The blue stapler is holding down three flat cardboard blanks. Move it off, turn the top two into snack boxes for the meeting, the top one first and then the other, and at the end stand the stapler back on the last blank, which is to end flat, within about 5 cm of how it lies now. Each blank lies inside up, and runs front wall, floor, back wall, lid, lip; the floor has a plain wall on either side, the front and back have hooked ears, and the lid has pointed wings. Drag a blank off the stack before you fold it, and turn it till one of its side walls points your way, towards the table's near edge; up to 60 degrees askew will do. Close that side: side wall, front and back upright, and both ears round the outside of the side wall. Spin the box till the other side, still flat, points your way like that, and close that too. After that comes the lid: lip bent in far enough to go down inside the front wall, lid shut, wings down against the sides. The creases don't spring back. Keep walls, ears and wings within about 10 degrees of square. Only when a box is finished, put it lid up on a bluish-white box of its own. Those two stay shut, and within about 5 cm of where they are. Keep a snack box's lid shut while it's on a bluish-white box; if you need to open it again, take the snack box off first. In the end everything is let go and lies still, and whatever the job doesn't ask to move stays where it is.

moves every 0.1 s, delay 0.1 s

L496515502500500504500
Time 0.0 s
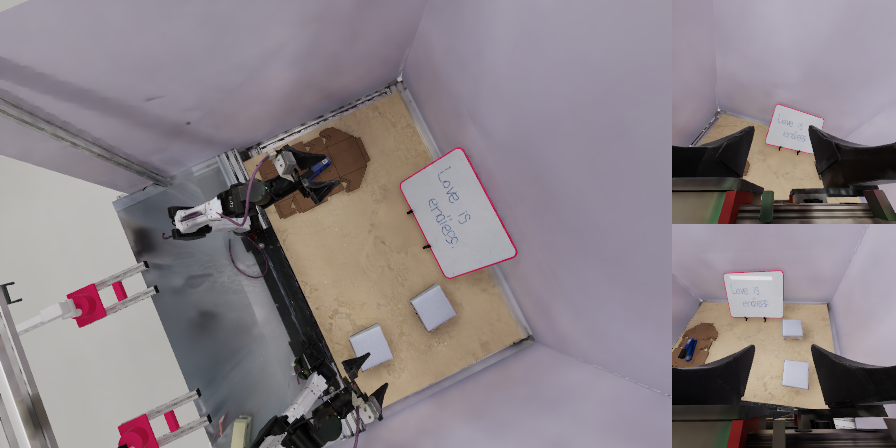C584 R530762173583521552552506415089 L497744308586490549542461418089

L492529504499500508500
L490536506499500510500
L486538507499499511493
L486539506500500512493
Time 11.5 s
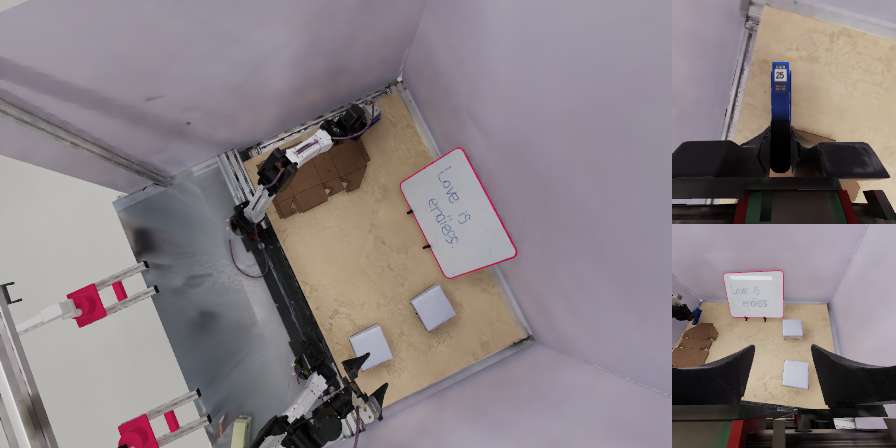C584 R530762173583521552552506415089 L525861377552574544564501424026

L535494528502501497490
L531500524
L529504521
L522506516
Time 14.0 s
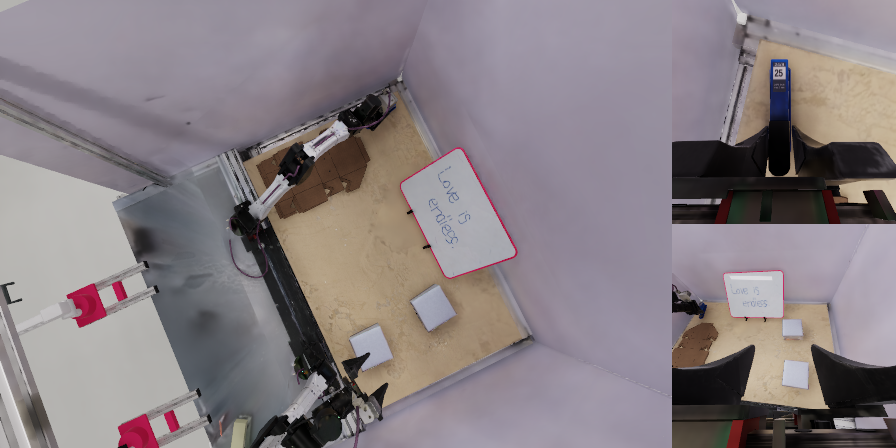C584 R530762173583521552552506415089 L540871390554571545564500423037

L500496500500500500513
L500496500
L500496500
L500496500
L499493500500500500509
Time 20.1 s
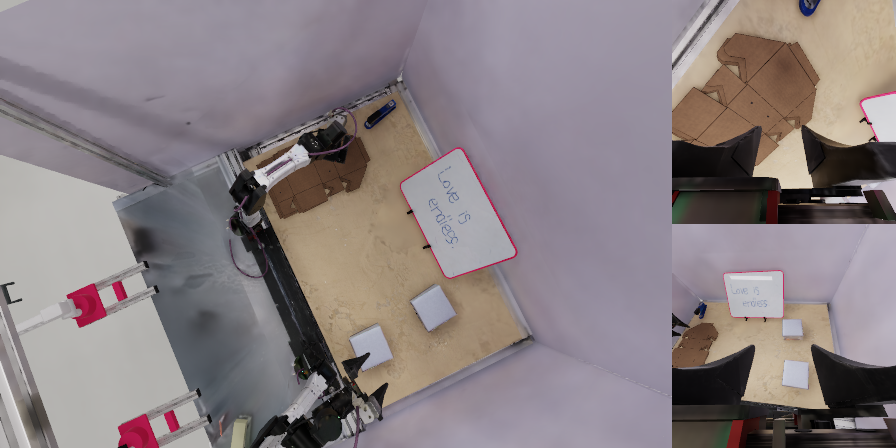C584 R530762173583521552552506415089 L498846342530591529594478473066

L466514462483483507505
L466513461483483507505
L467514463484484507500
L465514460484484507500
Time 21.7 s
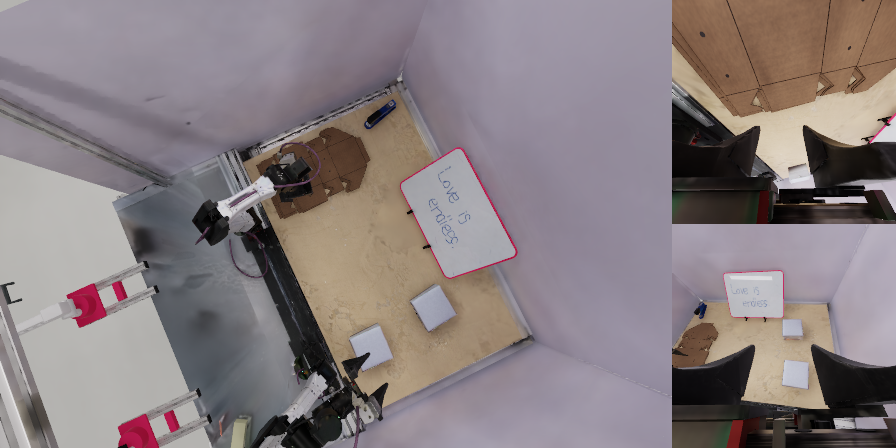C584 R530762173583521552552506415089 L465853305513599508595485527070

L464522470490487513500
L470521475491489512500
L476522481492492511500
L482523487493494510500
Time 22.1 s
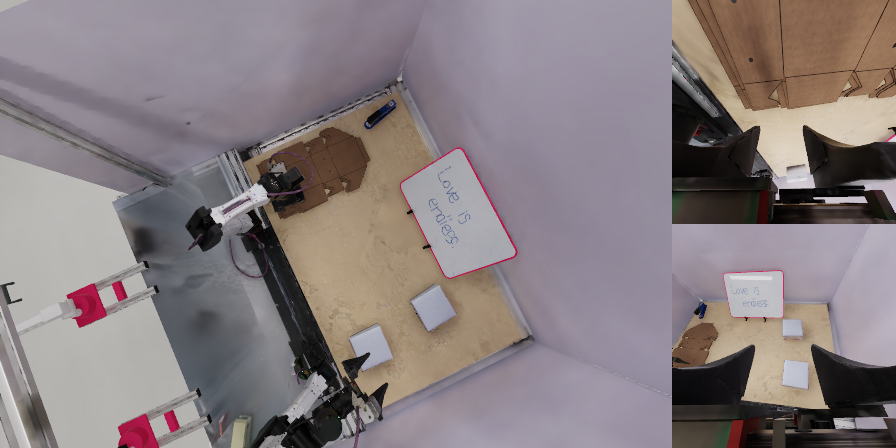C584 R530762173583521552552506415089 L458858298509599504593490536070

L485523490494495510500
L489521493495496508500
L491519495495497508500
L490519495495497508500
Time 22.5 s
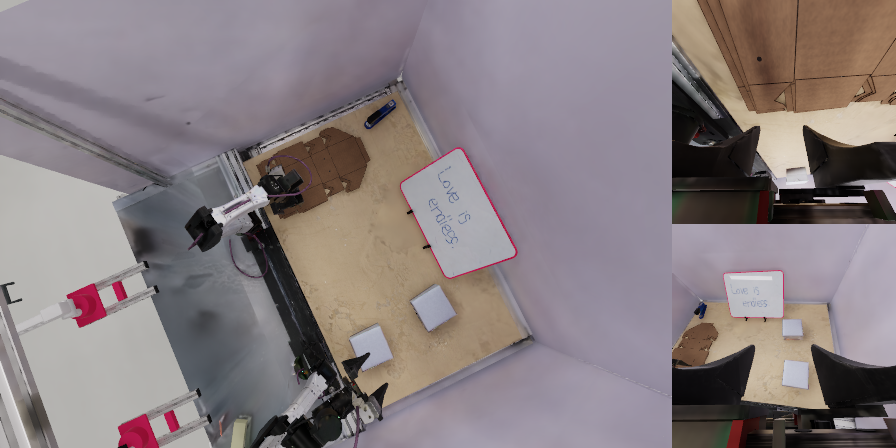C584 R530762173583521552552506415089 L457862296507600503592492538070

L490519494495497508500
L489519494495497508500
L489518494495497508500
L489516494495497508500
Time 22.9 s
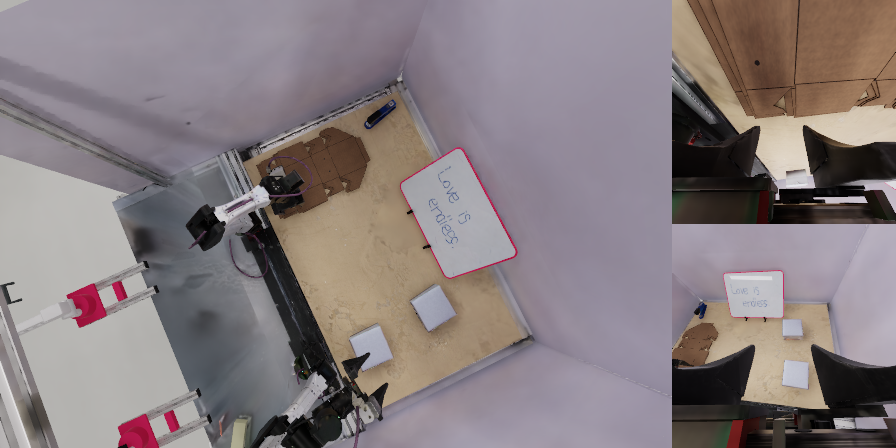C584 R530762173583521552552506415089 L457865297508600503592492538070

L489513493495498508500
L489510493495498508500
L488509493495498509500
L487509493495497509500
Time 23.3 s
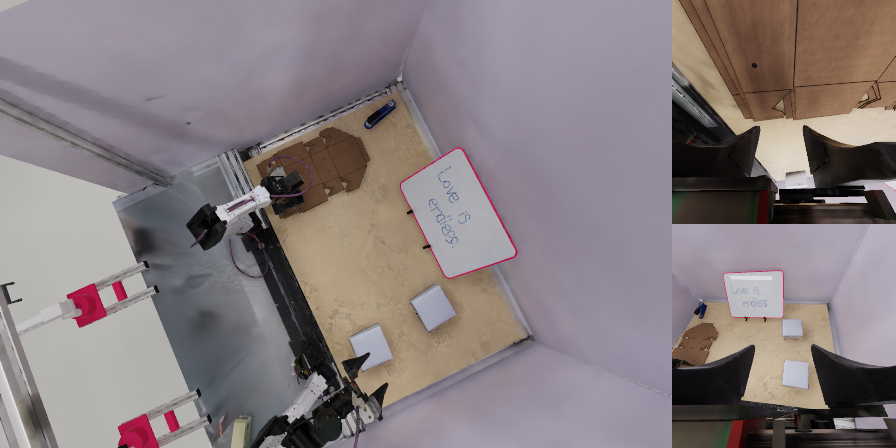C584 R530762173583521552552506415089 L457866297508600504592491538070

L487509492495497509500
L488508493495497508500
L489505494497498506500
L492503497498499505500
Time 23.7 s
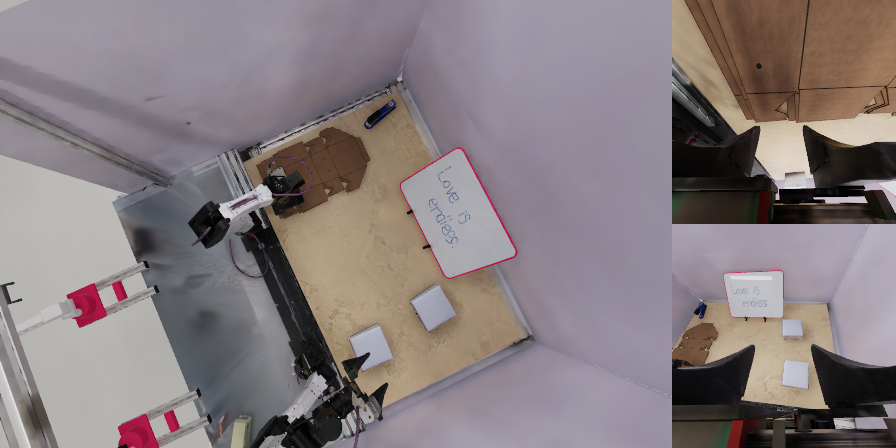C584 R530762173583521552552506415089 L457868296505600501592495540070

L495501498499500503500
L497500499
hold
hold
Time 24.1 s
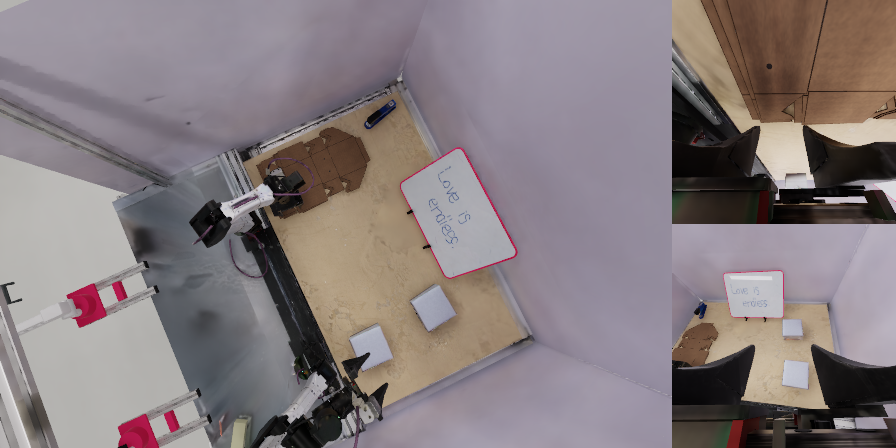C584 R530762173583521552552506415089 L454869295501600499591500540070

L501499501
L502499501
L502499501
L502499501
L502499501
L502499501
L502499501
L502499501
L502499501
L502499501
L502499501
L501499501
hold
L501504500
L502508500
L501510499
L500511498
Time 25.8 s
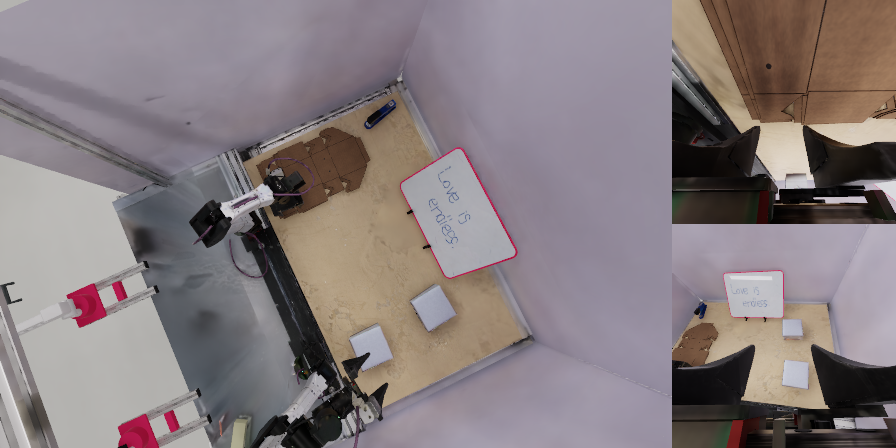C584 R530762173583521552552506415089 L455869295501600500592499540070

L497512496
L497510496
L496508497
L496507497
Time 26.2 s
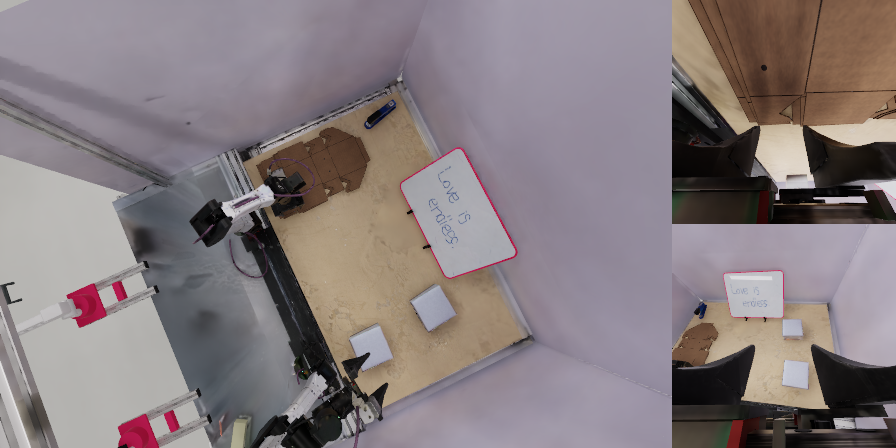C584 R530762173583521552552506415089 L455870295502600500592498539070

L496507497
L496507497
L496507497
L498507499
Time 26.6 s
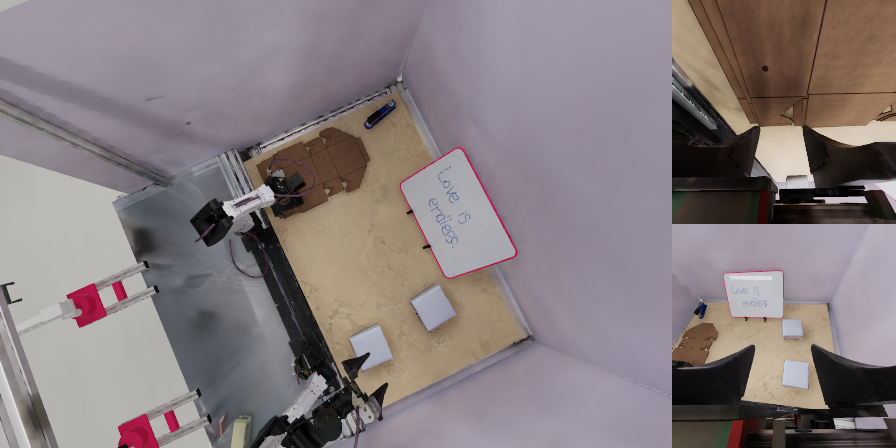C584 R530762173583521552552506415089 L455871295501600500592499539070

L499508500
L500507500
L501506500
L502503501
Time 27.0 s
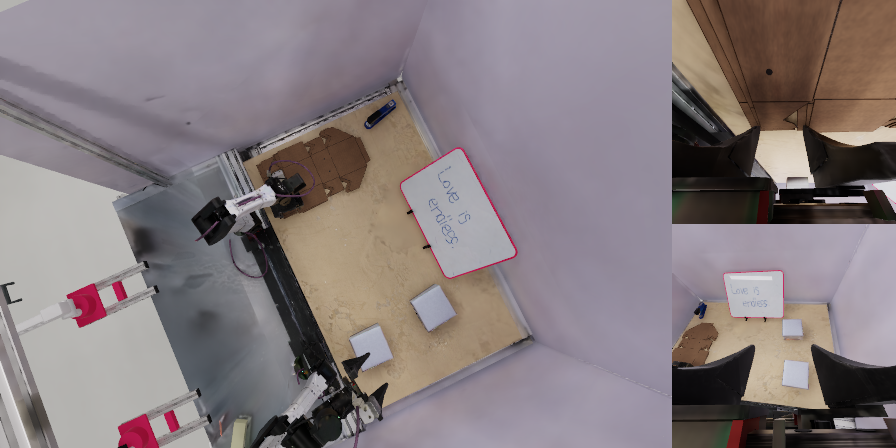C584 R530762173583521552552506415089 L454874294500600499592501540070

L502502501
L502501501
L502501501
L502501501
L502501502501500499493
L502501502501500499493
L502501502501500499495
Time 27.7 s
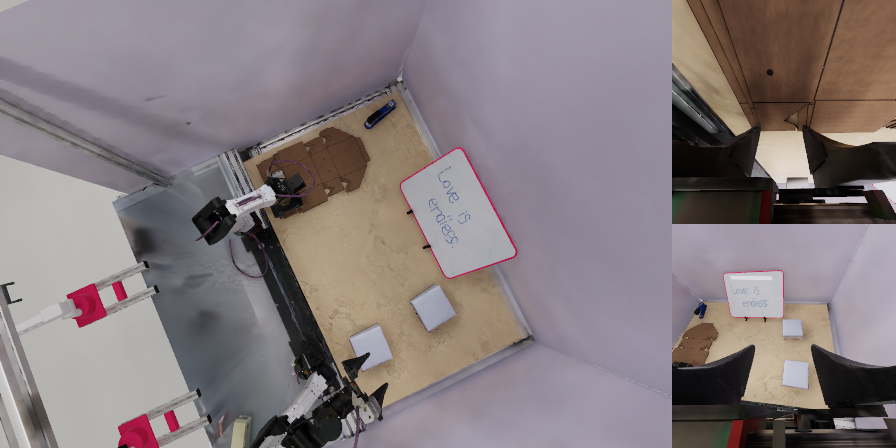C584 R530762173583521552552506415089 L454874294499600498592501540067

L504501502
L504501503
L504501503
L504501503501500498493
L504501502501500498493
L505501503501500498495
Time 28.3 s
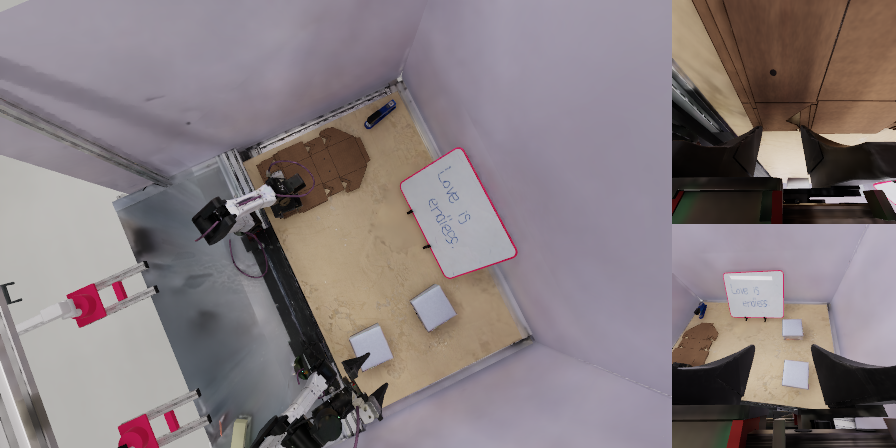C584 R530762173583521552552506415089 L453874294499600498592502540062

L505501503
L505501503
L505501503
L505501503501500498492
L505501503501500498492
L505501503501500498492
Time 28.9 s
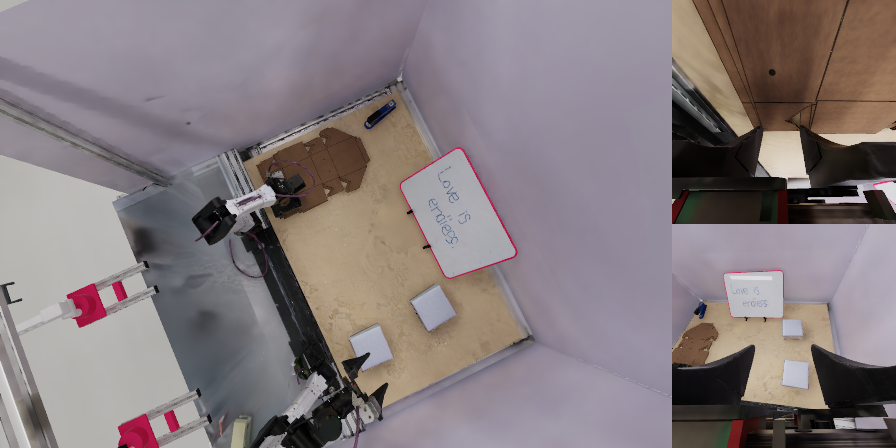C584 R530762173583521552552506415089 L453874294498600498592502540060

L505501503
L505501503
L505501503
L505501503
L505501503
L505501503
L505501503
L505501503
L505501503
L505501503
L504497502
L503494502
L502491501
L501488500
L502487498
L502488496501502498490
L503490494500503499490
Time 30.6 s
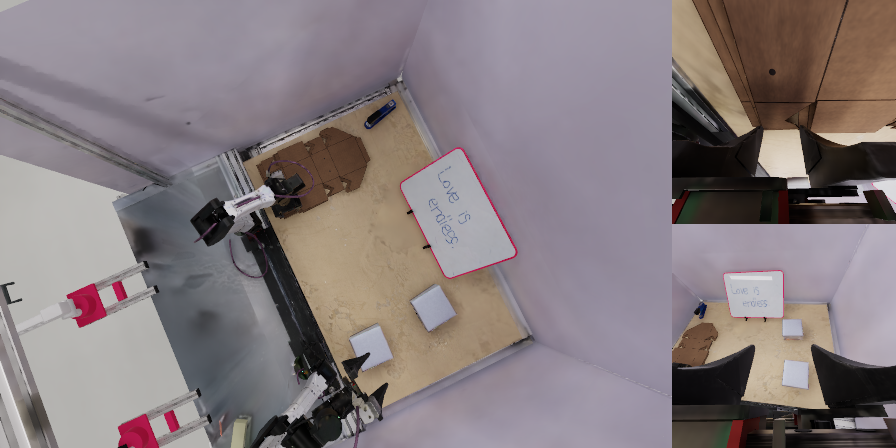C584 R530762173583521552552506415089 L454873294500600499592500540059

L504491492500504500490
L505491492499504502490
L506490493499504502490
L507480497498502504490
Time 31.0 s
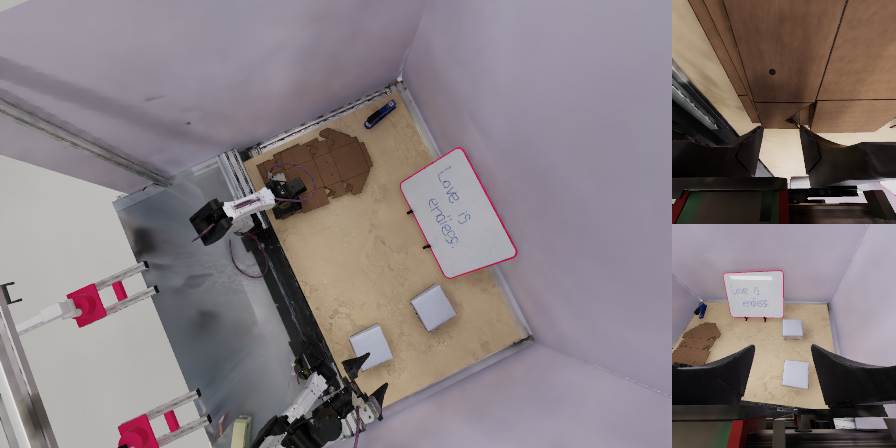C584 R530762173583521552552506415089 L455873291500600499593500536059

L508471499498501505490
L507462501498500507490
L504458500497500508490
L497469498497500508490
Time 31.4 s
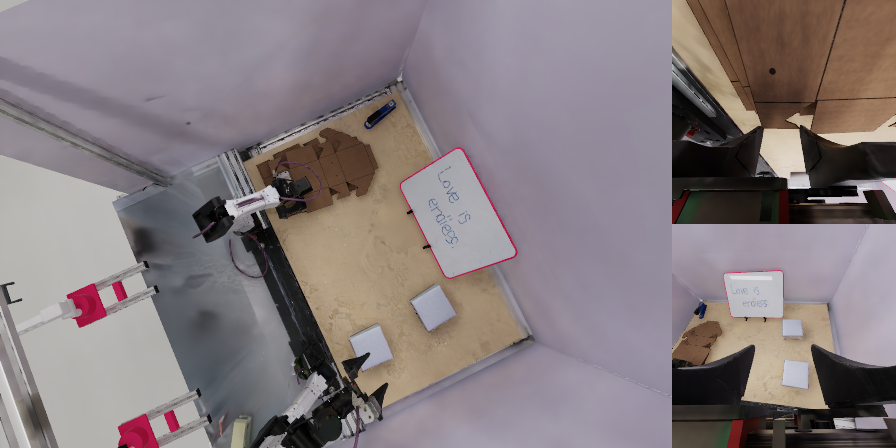C584 R530762173583521552552506415089 L459866292498600498594503534059

L492480496497500507490
L489490495498500506490
L491492496499500505490
L494492498499500503490
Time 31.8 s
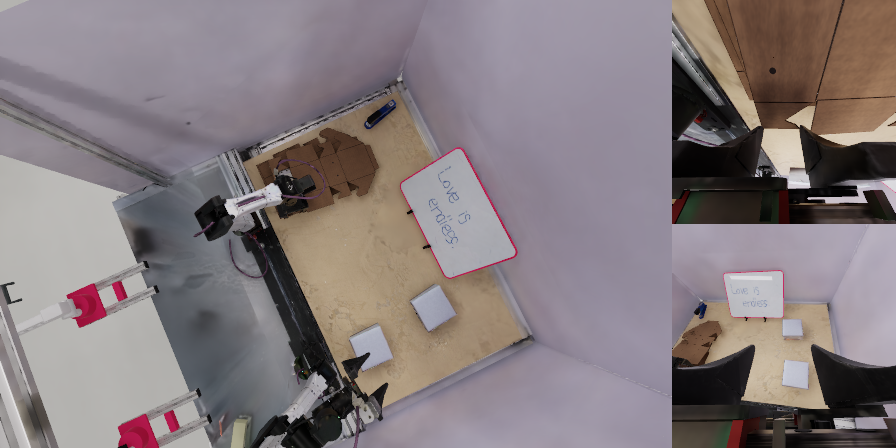C584 R530762173583521552552506415089 L459862291494600496594507535059

L495492499
L497493500
L498495500
L499497500
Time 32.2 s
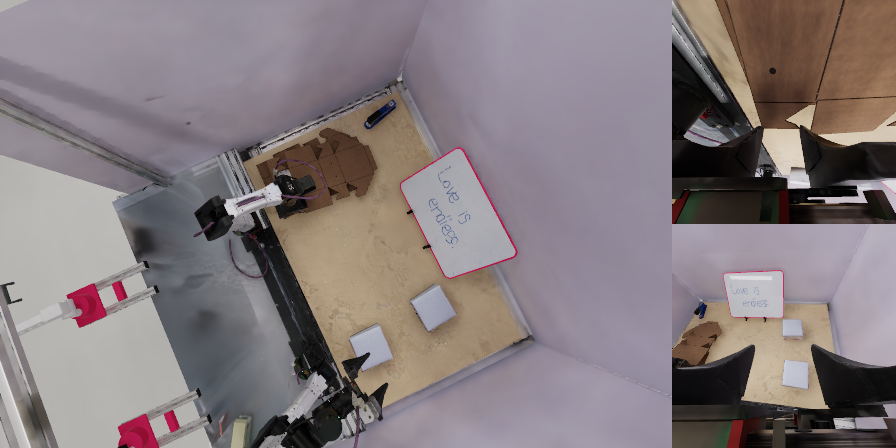C584 R530762173583521552552506415089 L458860291491600495593510535059

hold
hold
hold
hold
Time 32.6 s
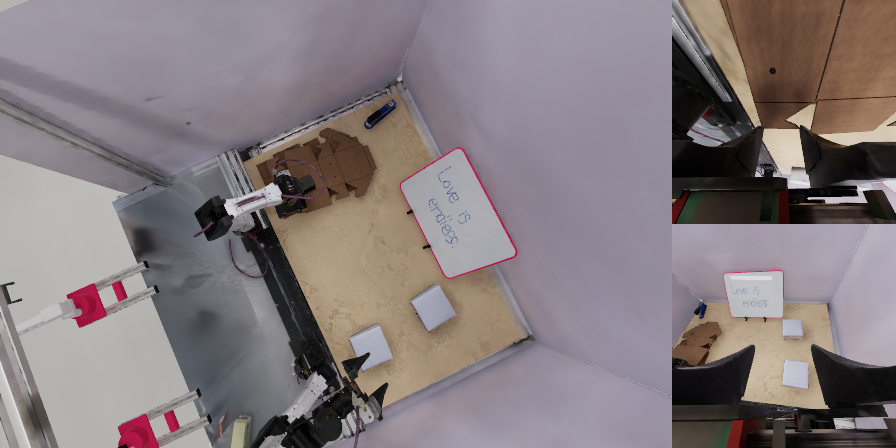C584 R530762173583521552552506415089 L458860291491599495593510534059

hold
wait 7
R499508502498498500493 L500500487500508500490
R498515504495495501493 L500500474500515500490
R497523505492493501488 L501500461500522500490
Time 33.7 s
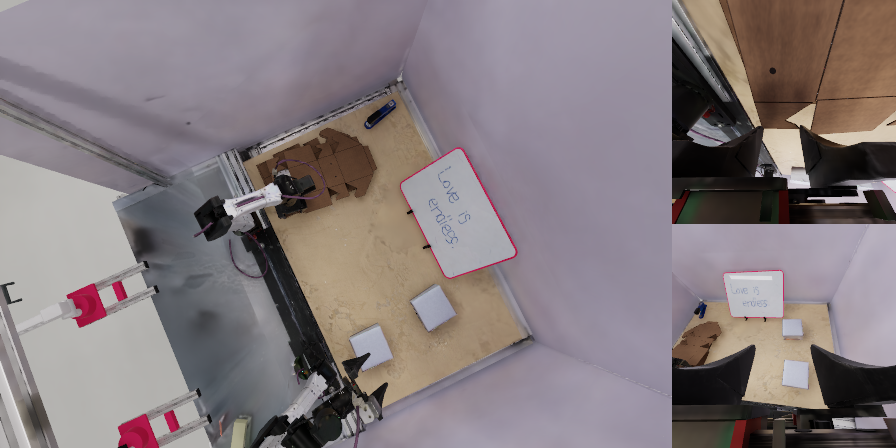C584 R530762173583521552552506415088 L458860291491599495593510534059

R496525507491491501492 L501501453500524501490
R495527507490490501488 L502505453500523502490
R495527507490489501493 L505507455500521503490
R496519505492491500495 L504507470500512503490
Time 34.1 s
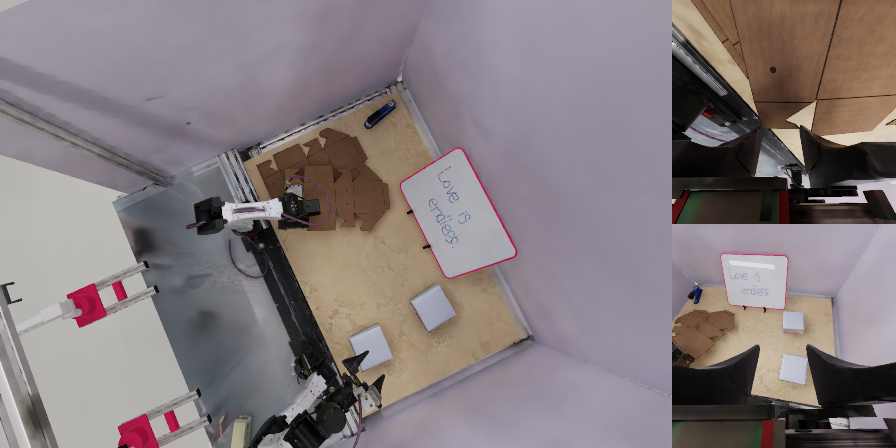C584 R529770175579527555556501417074 L460858277493600499600507505059

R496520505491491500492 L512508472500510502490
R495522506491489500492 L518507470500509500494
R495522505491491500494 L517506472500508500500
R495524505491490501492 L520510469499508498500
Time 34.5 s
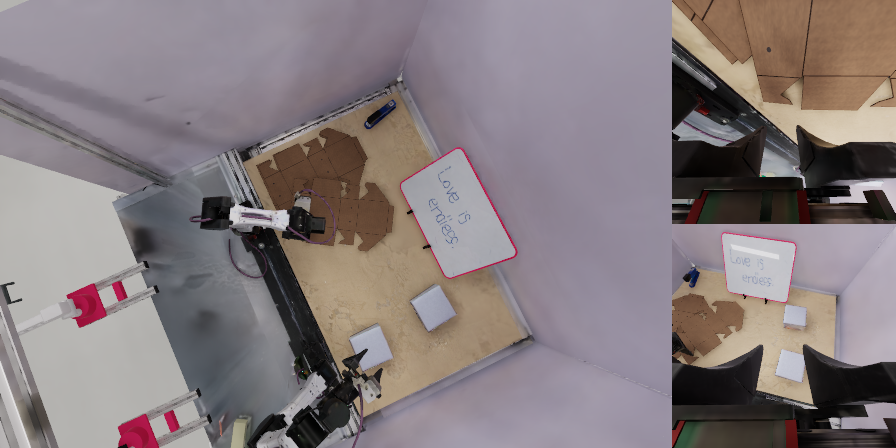C584 R529776176575533558562496422063 L462860268491600501599509487049

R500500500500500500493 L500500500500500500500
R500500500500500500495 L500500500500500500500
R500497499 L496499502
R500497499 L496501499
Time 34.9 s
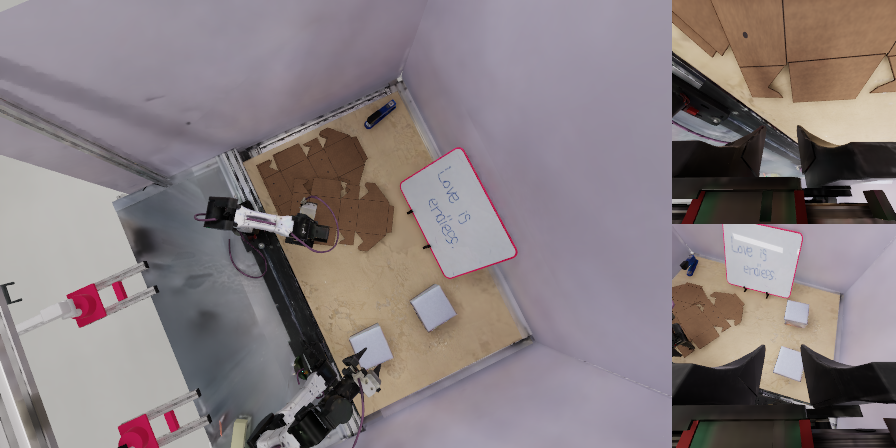C584 R528780177572536560566493425056 L465860263493600501598507480051

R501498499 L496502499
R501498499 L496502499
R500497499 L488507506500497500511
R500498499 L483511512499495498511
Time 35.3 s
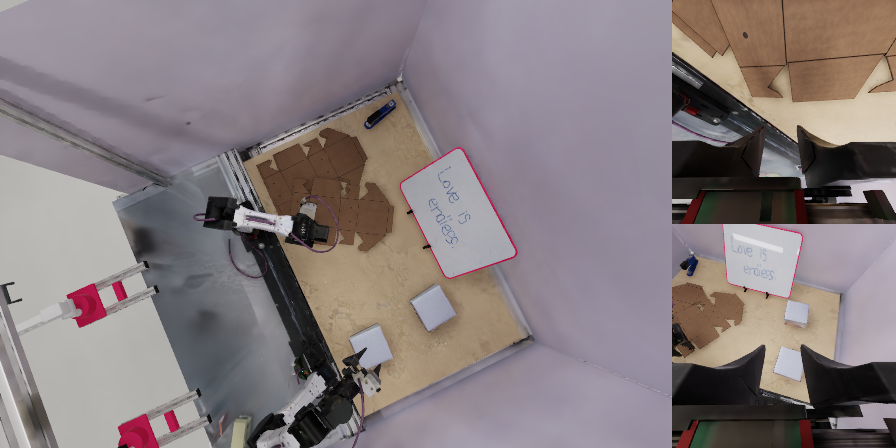C584 R528780177572536560566493425056 L465860263494600501598506480052

R500497499 L480513514499494498508
R500497499 L483515514499494498510
R500498499 L488515510499496498510
L489517508499496499507
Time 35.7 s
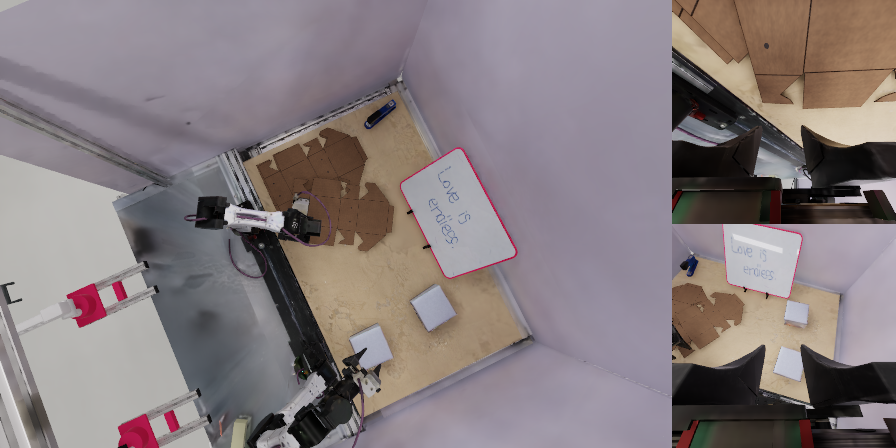C584 R528780177572536560566493425056 L460862266496600500599504485067

L491516507499497499500
L495514504
L497515502
L498515500
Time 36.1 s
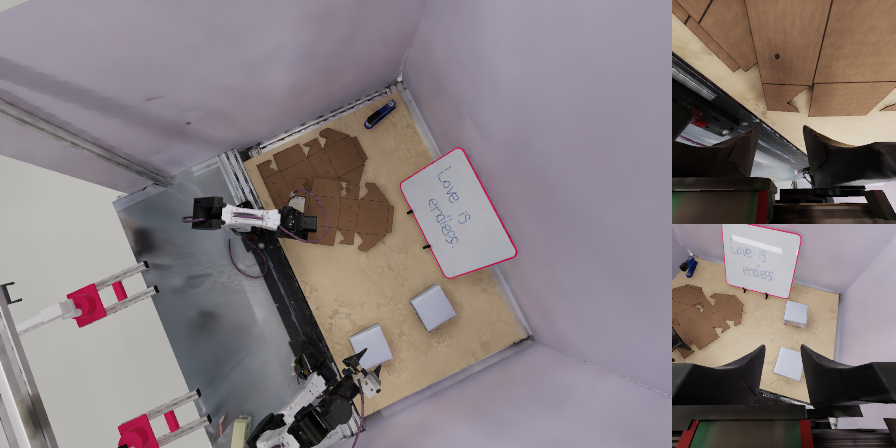C584 R529780177572536559565493424056 L458865268498600500599502487071

L497516500
L496515500
L496513500
L496510501
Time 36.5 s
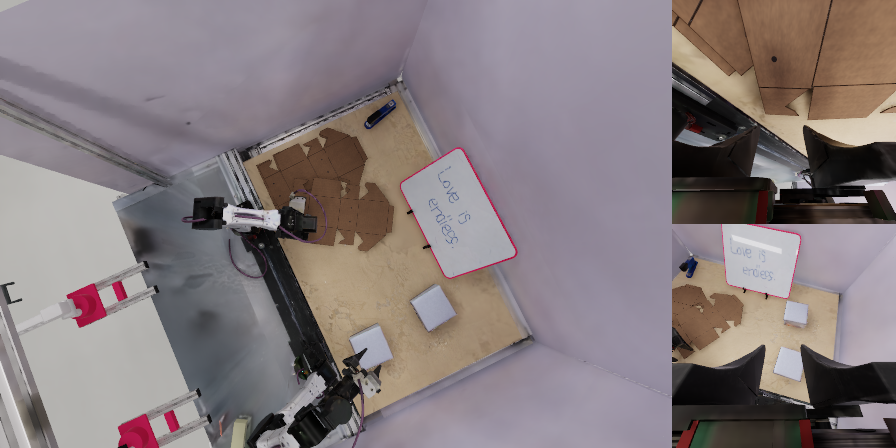C584 R529780177572536559565493424056 L459867268499600500599501487071

L495509501
L494509501
L494509500499499503500
L494507500
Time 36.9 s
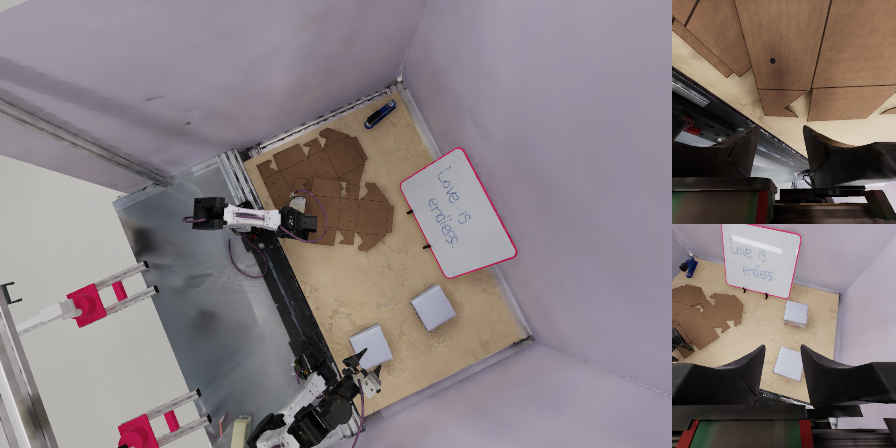C584 R529780177572536559565493424056 L459868268500600500599500487071

L497504499
hold
hold
hold
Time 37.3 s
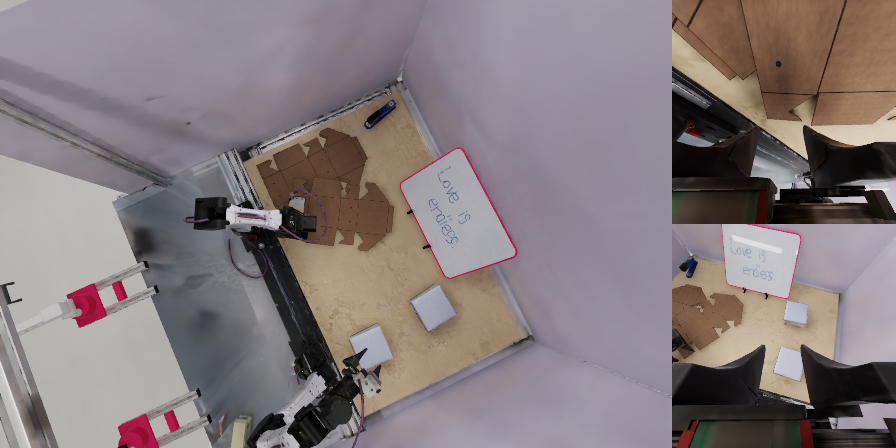C584 R529780177572536559565493424056 L458869269497600500599502488071

hold
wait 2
L502504501500499499500
L504509501
L504510501
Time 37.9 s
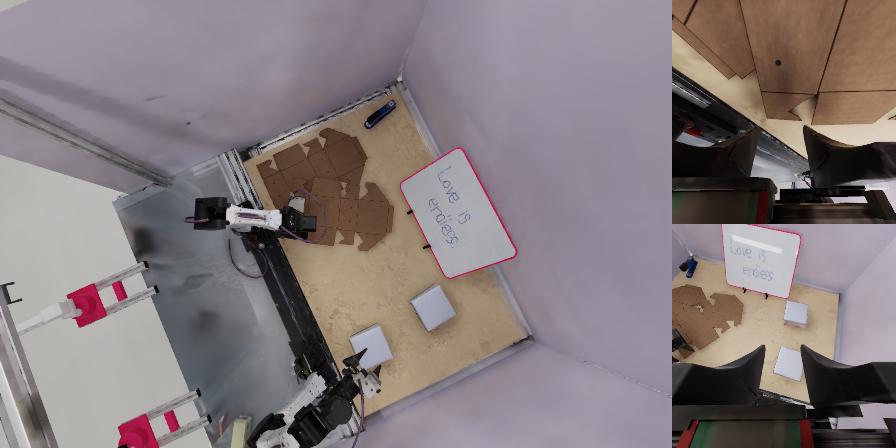C584 R529780177572536559565493424056 L457870268498600499599502488071

L505508500
L505503500
L505500500
L503500500
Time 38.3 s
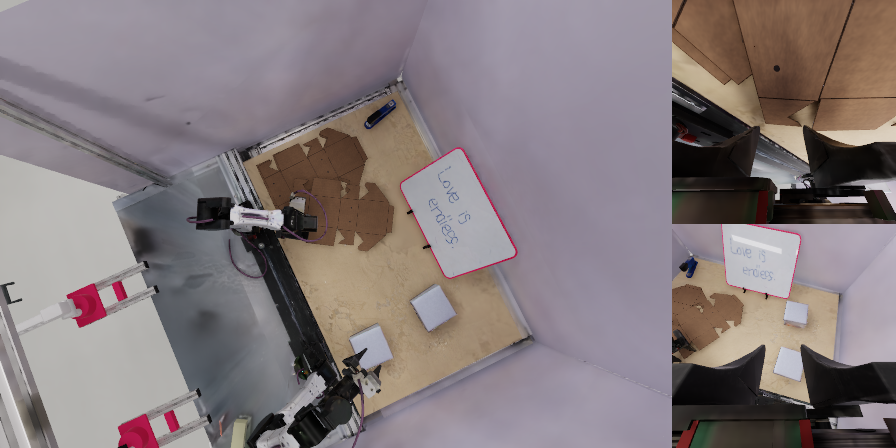C584 R529780177572536559565493424056 L458872268498600499599502488071

hold
L501501500
L501502500
L500504500
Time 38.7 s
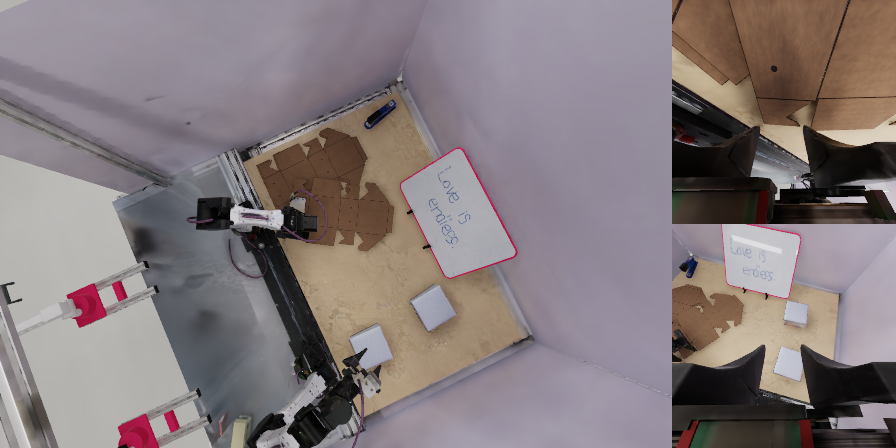C584 R529780177572536559565493424056 L458872268498600499599501488071

L500507500
L500507500
L501506500
L502503500
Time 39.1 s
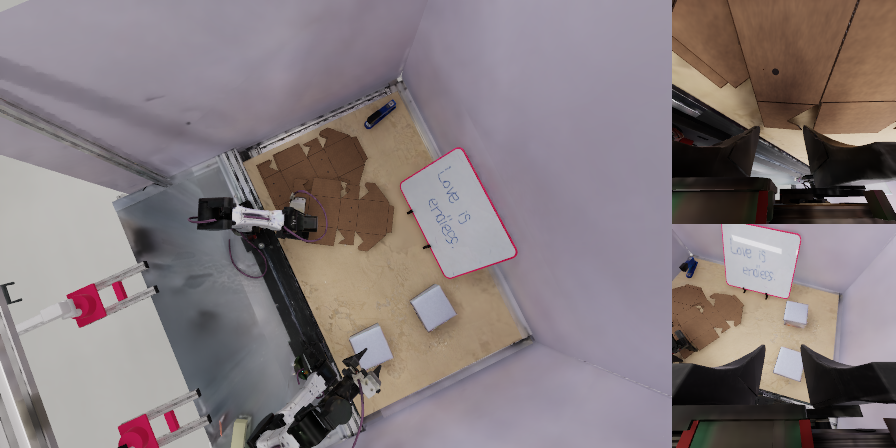C584 R529780177572536559565493424056 L458874268498600499599502488071

L502501500
L502501500
L502501500
L502501500
L502501500500500499492
L502501500500500499492
L501501500500500499494
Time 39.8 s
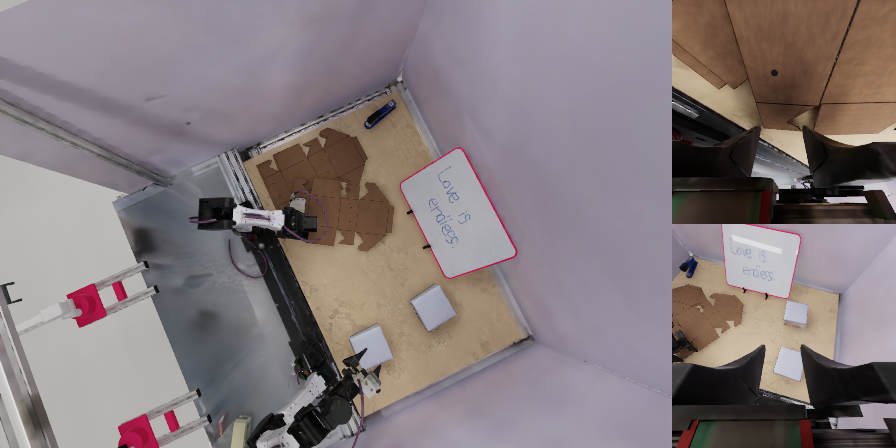C584 R529780177572536559565493424056 L458875268498600499599502488066

hold
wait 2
L500500500500500500494
L499500500500500500494
L499500500500500500495
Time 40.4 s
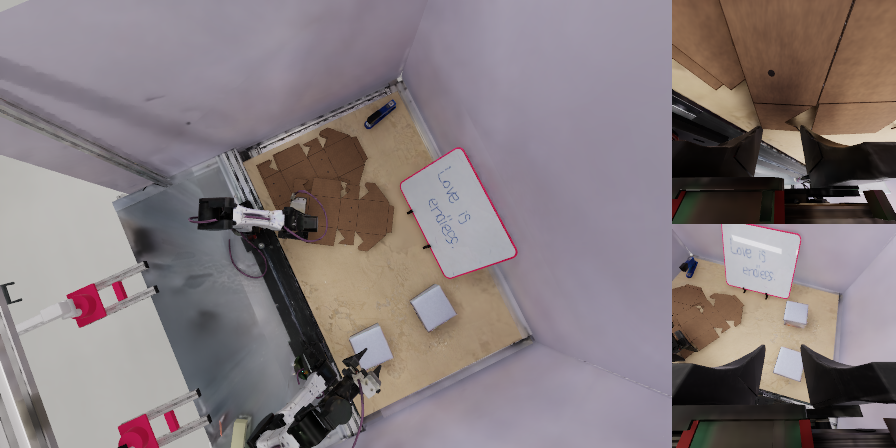C584 R529780177572536559565493424056 L459875268499600499599501488061

hold
L498500501
L498500501
L498500500500500501492
L499500500500500500492
L500500501500500500492
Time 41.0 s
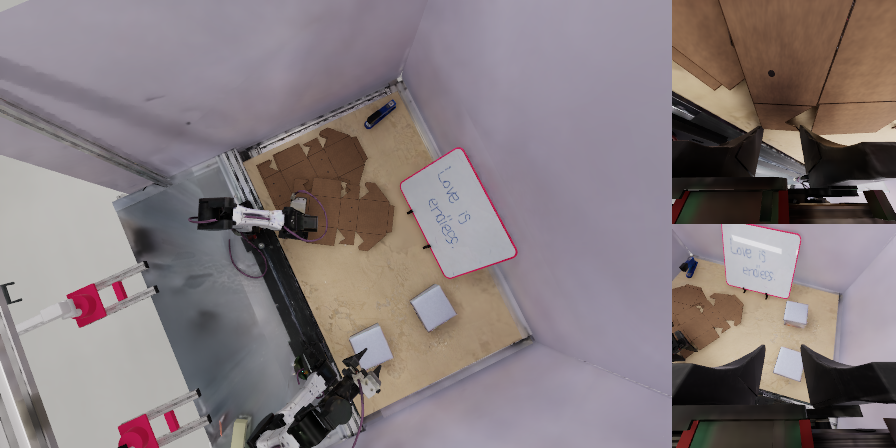C584 R529780177572536559565493424056 L459875268500600499599500489059

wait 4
L500499500
L500498500
L499493500
L499488499
L499486498501501501490
L502485496501501502490
L506486492501503505490
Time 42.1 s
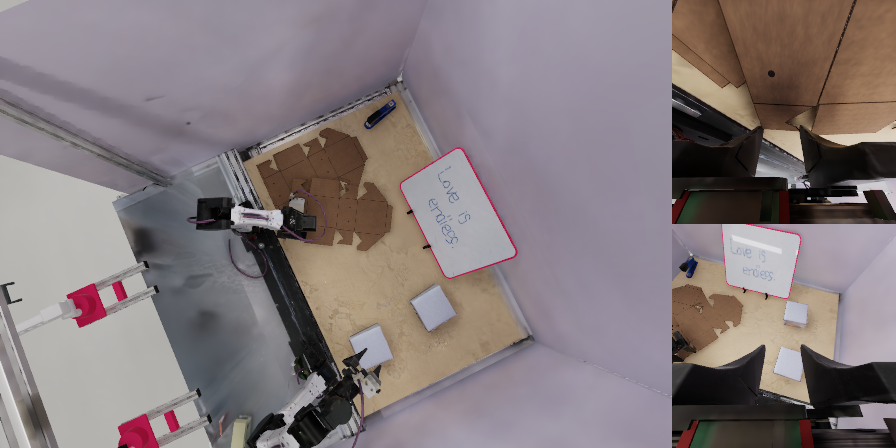C584 R529780177572536559565493424056 L457874268498600498599502489059

L508488488501504508490
L508491489501503507490
L508486489501502506490
L507478489501502505490
